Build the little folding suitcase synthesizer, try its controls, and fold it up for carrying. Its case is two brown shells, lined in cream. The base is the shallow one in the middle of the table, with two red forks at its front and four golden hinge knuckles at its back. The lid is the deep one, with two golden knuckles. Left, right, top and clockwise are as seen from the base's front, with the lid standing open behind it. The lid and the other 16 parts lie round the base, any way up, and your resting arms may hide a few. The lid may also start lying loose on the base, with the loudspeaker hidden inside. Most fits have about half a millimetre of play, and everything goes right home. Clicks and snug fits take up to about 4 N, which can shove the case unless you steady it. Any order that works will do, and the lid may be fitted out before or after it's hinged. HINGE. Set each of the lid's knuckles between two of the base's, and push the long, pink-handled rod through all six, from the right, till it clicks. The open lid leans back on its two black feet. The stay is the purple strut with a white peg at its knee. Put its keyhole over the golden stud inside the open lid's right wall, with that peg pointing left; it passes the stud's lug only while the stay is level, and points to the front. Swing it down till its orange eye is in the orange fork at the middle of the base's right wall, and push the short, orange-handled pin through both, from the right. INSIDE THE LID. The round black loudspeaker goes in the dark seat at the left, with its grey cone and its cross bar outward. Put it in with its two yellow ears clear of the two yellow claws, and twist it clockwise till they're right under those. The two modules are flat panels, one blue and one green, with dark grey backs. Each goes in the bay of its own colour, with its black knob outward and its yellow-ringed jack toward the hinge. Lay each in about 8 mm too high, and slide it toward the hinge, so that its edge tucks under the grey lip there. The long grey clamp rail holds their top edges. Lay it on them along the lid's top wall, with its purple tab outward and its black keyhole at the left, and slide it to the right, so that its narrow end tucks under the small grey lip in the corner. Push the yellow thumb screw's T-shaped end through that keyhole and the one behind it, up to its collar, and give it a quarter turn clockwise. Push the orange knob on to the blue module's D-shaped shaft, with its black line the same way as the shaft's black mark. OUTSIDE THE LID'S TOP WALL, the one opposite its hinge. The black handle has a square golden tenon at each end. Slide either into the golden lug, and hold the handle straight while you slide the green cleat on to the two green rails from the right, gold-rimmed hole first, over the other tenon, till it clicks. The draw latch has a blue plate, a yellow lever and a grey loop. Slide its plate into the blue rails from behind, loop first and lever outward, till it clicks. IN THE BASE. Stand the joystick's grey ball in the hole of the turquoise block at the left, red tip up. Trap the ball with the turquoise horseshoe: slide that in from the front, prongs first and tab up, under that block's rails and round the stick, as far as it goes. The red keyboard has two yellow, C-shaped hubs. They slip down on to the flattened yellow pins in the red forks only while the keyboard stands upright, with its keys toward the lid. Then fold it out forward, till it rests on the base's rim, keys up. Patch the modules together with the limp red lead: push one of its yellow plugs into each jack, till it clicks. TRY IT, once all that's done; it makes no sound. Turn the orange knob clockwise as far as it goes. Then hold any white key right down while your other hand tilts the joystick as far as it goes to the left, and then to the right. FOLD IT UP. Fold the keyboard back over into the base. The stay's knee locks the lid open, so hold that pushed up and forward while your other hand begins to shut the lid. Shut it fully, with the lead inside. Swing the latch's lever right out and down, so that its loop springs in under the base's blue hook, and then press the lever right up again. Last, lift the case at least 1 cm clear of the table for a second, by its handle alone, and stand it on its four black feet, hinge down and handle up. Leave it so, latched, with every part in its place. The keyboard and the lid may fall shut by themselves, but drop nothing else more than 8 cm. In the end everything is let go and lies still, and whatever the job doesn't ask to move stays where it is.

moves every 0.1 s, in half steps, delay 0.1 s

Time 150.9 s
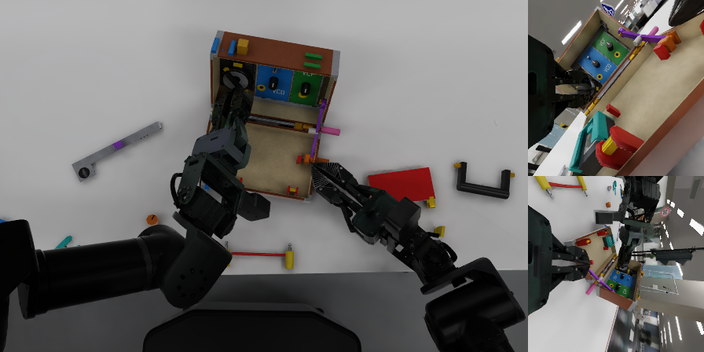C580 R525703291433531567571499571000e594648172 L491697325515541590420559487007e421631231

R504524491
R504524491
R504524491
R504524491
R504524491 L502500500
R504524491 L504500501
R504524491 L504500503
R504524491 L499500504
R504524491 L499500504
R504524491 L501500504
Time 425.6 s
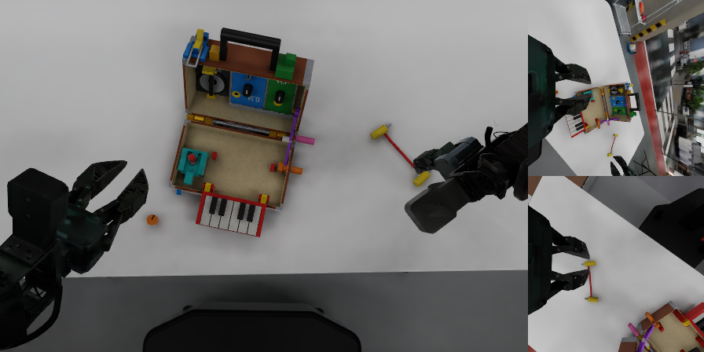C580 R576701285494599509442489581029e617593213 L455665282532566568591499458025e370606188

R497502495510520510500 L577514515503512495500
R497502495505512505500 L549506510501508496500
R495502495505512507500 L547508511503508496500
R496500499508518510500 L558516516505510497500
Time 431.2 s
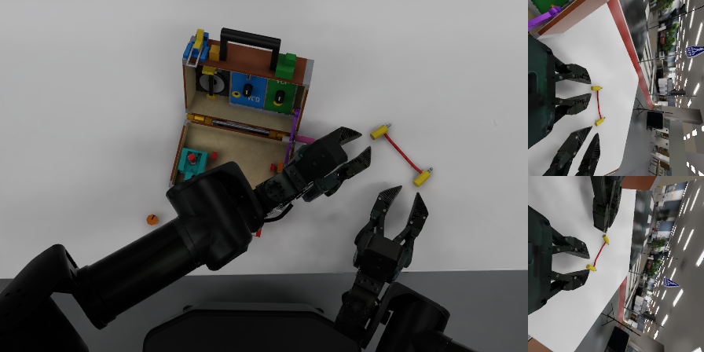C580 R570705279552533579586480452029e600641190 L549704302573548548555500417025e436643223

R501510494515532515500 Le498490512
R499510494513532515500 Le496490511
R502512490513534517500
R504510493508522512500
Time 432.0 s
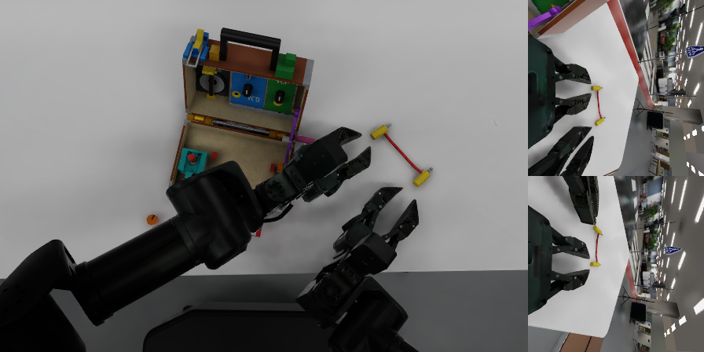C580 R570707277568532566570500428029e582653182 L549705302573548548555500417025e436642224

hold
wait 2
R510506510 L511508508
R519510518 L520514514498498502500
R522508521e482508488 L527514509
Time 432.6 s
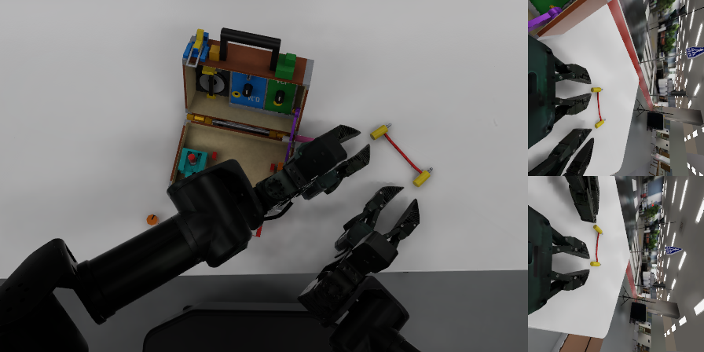C580 R571708278568532566570500429029e582653181 L550706303572549549556500417025e437642225

R517506520e476512479 L525510509
R515510507498504500500 L517508507
R513508507 L513506507
R510504510 L515506505
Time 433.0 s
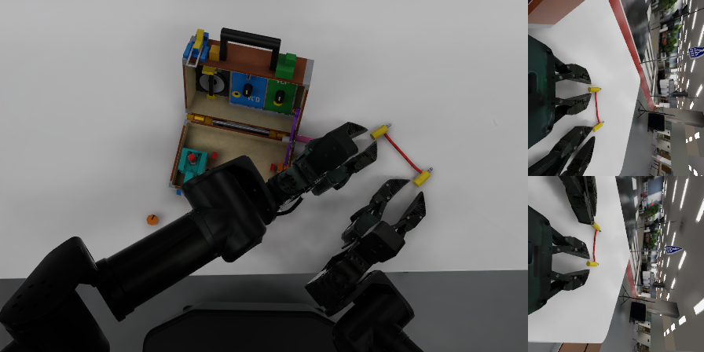C580 R575709282568532566570499428029e579654179 L553708305572550549556499417025e444641225

R510504512e477510483 L515506505
R510502512e474510478 L515504505
R512508500 L511504504e516490509
R508502502500502500472 L508502500498500500474e508490510
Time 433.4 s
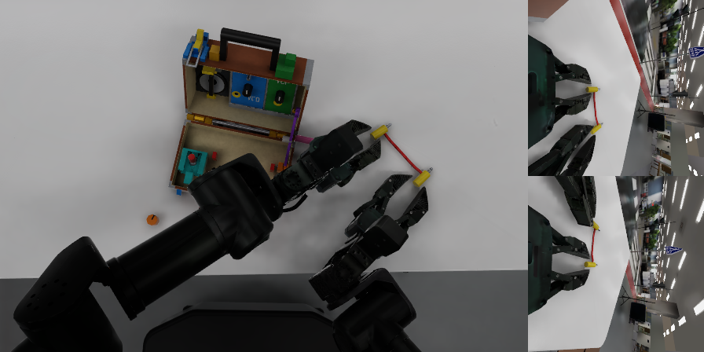C580 R576710284568532566570499428029e577656177 L555710307572549549556499417025e447640226

R500500502502500500472 L504500499500500502474
R498500502502500500481 L505498497500500500483
R498500502500500500486 L505498497500502500486
R498500502500500500486 L505498495500502500486
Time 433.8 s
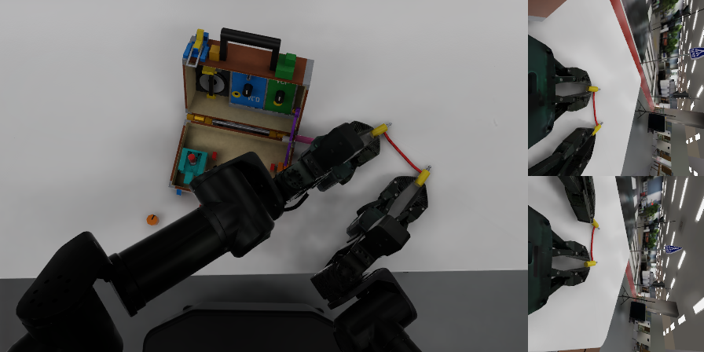C580 R577710284569532566569499428016e576656177 L556710307572550549557499418015e448639227

R500500500500500500486 L505498497500502500486
L505498497
hold
hold
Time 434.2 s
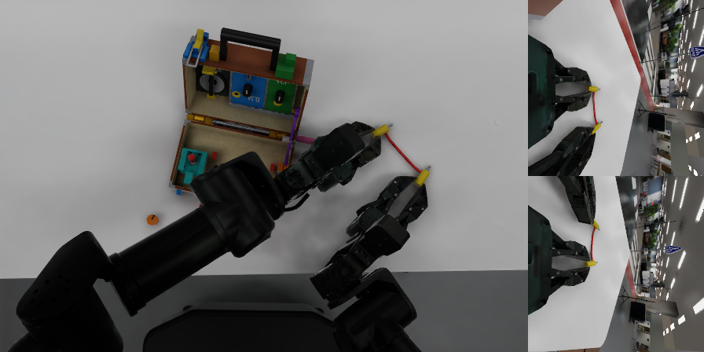C580 R577710284569532566569499428016e577655177 L556710307572550548556499417015e447639227

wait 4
R500462492 L500462492
R500422482 L499422484
R479416484498494502490e521494457 L481410482495492493490
R458430486495490503490e499500453 L462424478488486487490
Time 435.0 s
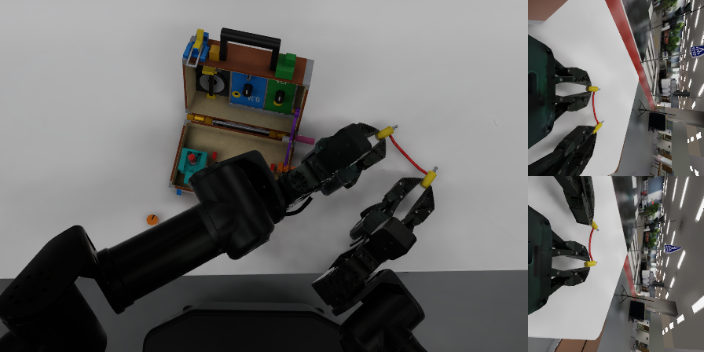C580 R576701282568532566570498428016e580654175 L556701304572550548557498418015e441639228

R445454489493490507490 L441454478481480484490
R439462500492486509490 L434468483479478482490
R433470507490484508490e471510484 L431480488477476483490
R433472511493484505490e456514483 L430482492477476483490
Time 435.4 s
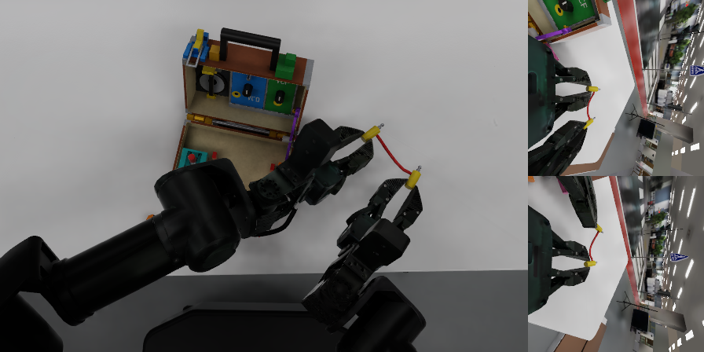C580 R563691281559540570578496437016e579655170 L543691300570549552568478430015e426641223

R435480510491486506490 L432482495477476483490
R436480512491486506490 L429486498475474483490
R435476518493486507490e463510511 L429488500477474483490
R433480519493484507490e455512510 L428490502477474483490
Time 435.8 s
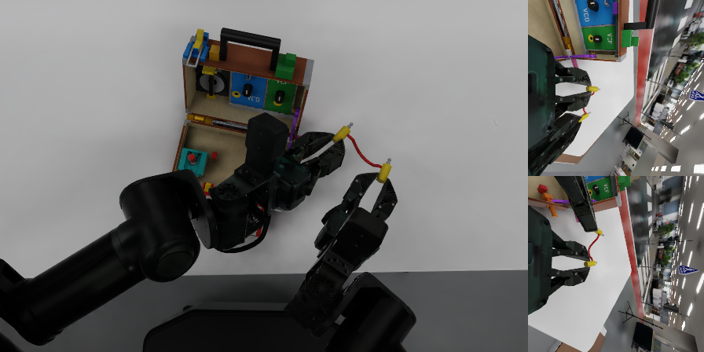C580 R552688283551546572583495444016e573657170 L532687298567550554574460445015e418643217

R435482518491486506490 L429490500477474483490
R437484520491486506490 L430490503477474483490
R436482524493486507490 L430492504477476483490
R435484522493486507490 L428494504477476483490
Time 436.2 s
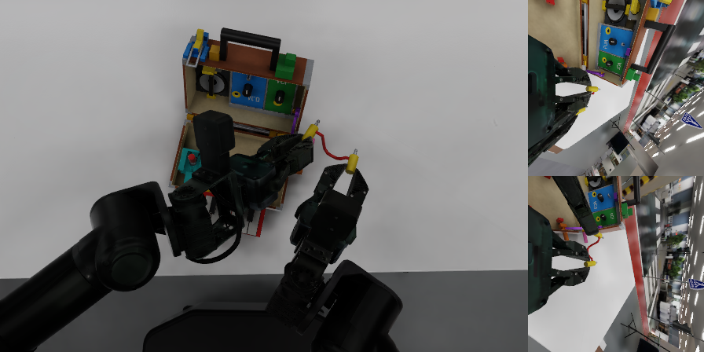C580 R538686286541554574589495454016e566658174 L519685298564552557575443467015e410644209

R435486522491484506490 L425496508477474483490e474508456
R436490524491484506490 L427498506477474483490e480508457
R439492529491486504490 L427500508477474483490
R437494528491486504490 L427500510476474485490
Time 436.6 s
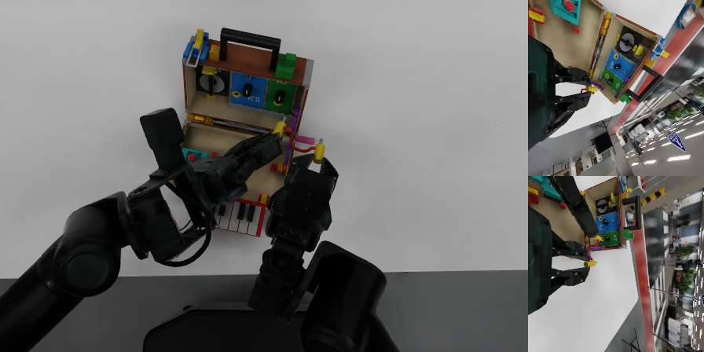C580 R524684290530561573594496465016e560658182 L506684299561554558570430491015e405645202

R437498530491486506490 L426504512476474485490
R439502531491486506490 L427506516477474483490
R446514538493488505490 L432520523478478486490
R457520541493490503490e499484555 L444530528482482490490
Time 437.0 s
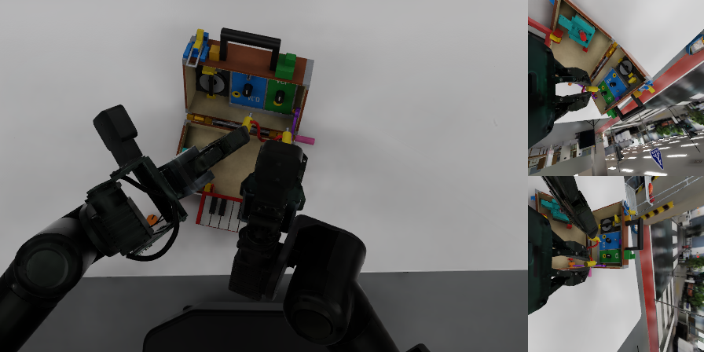C580 R510685297518568572597499476016e554657192 L492684301558556559559421517015e401645197

R472520529494492501490e513484549 L457528522487486495490
R497516528 L479524522494492499490
R503520525 L495524526
R508522522 L502522523
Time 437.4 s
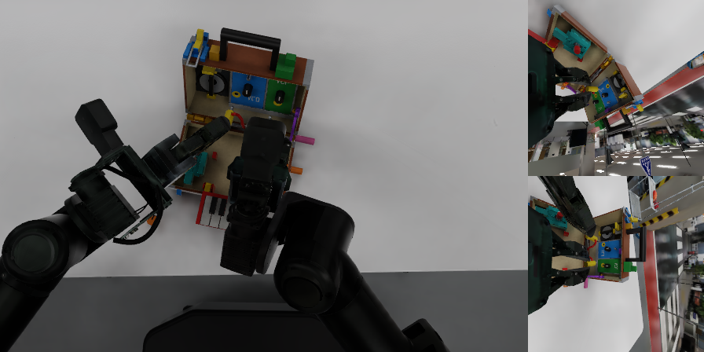C580 R506689303515570570598499480016e555654199 L487689306556558559556421525015e402645198

R506512513e524490523 L499514514
R506510511e530490524 L500512512
R507508516 L500512512
R504510513 L500514512
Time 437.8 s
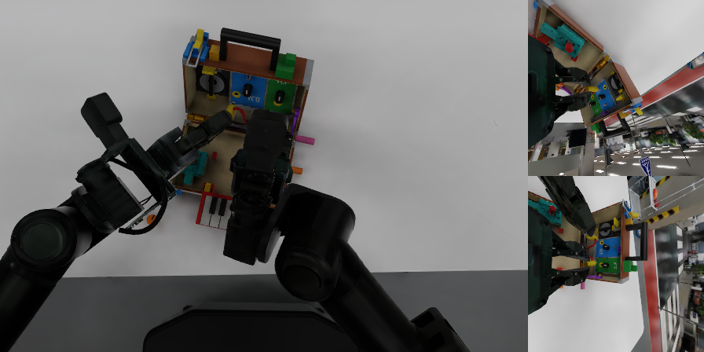C580 R507691305515570570598499480016e557653203 L488691308556558559556421525015e404645200

R504510511 L500512512
R504510511e517490518 L498512512
R504510511e520488520 L498512512
R506506509 L498510508
